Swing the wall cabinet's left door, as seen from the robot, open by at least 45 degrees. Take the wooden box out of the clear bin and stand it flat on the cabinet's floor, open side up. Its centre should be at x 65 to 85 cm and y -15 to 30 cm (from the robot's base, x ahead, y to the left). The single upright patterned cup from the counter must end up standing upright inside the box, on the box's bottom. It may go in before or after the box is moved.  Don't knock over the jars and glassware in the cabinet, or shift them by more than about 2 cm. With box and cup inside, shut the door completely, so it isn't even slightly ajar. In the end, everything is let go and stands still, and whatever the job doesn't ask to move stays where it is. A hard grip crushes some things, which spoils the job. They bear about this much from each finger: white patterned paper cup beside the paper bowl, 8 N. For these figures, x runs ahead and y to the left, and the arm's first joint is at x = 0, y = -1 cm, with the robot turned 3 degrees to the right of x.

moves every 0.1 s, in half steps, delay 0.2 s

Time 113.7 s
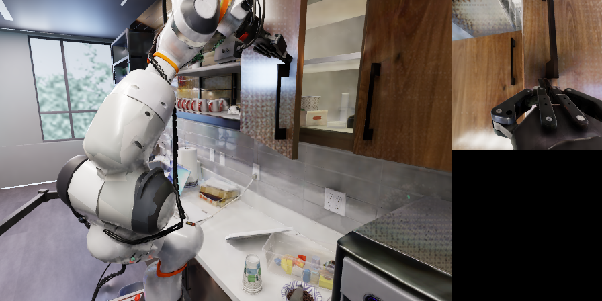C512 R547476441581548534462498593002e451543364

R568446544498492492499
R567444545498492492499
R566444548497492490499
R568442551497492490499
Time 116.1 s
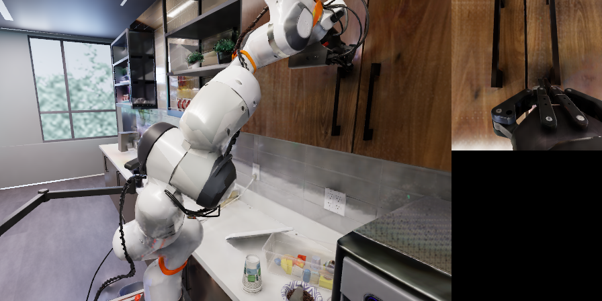C512 R595479459575550544451498587002e479535382

R502430540502500487499
R502430540502500487499
R502430540502500487499
R502430540501500486499
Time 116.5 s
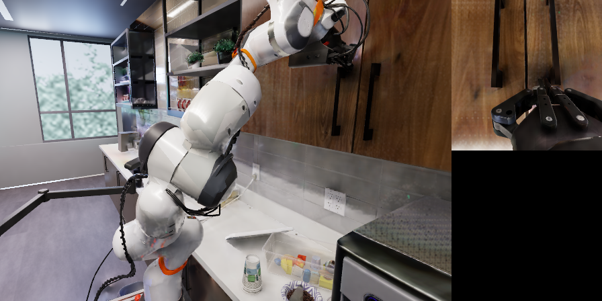C512 R595479459574550544450498587002e479534382

R502430540503500485499
R502430540503500485499
R502430540503500485499
R501430538503500485499
R501430534503500485499
R498430529503500485499
R496428521503500485499
R491428512503500485499
R484426504503500485499
R460426486503500485499
R435428470503500485499
R424434467502500487499
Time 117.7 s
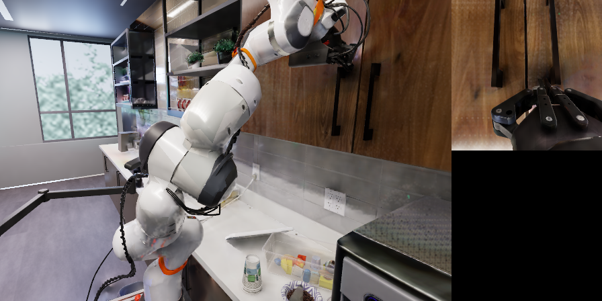C512 R595478459575550544450498587002e478534382

R402440466500498488540
R394450468500496491540
R395458472501494493540
R402462477501494493532
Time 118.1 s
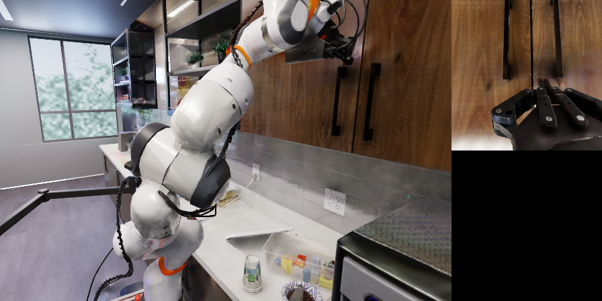C512 R589475452577548542452499588014e474535379

R415464484502494495520
R423466490502496495540
R429466496502496495540
R433466499502496495539
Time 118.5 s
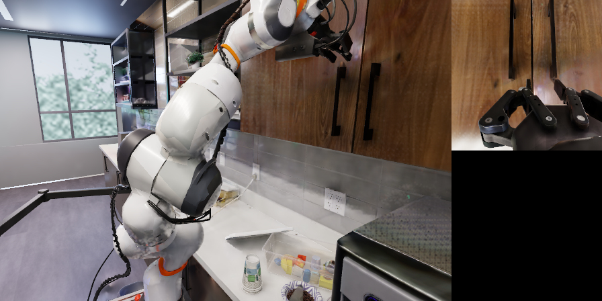C512 R582474447577547543451499587046e471537374

R436464500502498495528
R435464498502498495517
R436464497502498495505
R436466497
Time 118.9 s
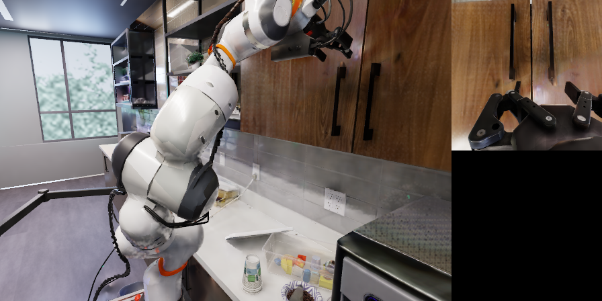C512 R579474446577547544451500587085e469538372

R443466500
R446466503
R451466507
R452466509
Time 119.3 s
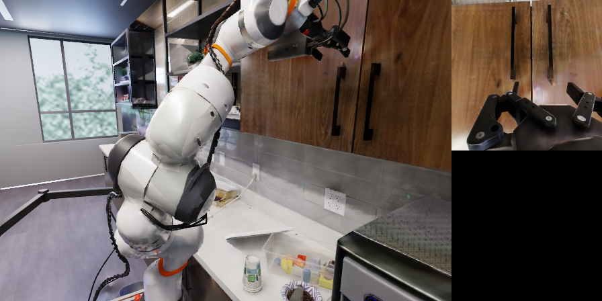C512 R577474445577547544451500587085e468539371

R452466509
R454464508
R459470505
R475478500
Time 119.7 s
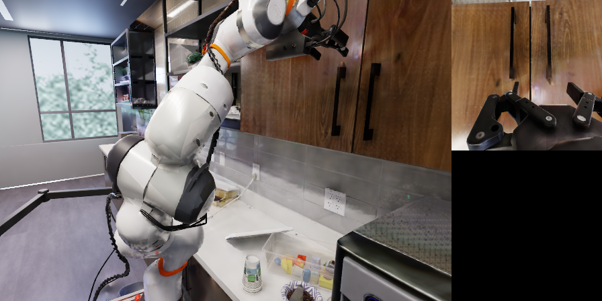C512 R574472445577546544450500586085e467539371

R490490499
R502496499
R507500501
R507500501
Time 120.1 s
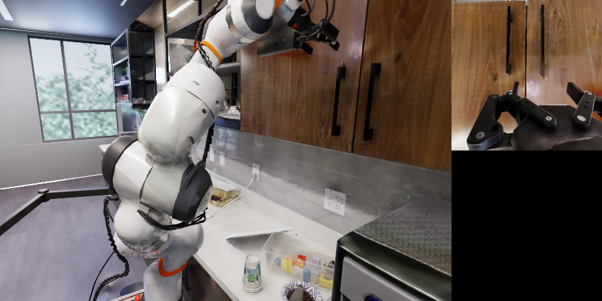C512 R570470445577545545450500587085e466538370

R507500501
R507498501
R505498502
R504496502
R502496503
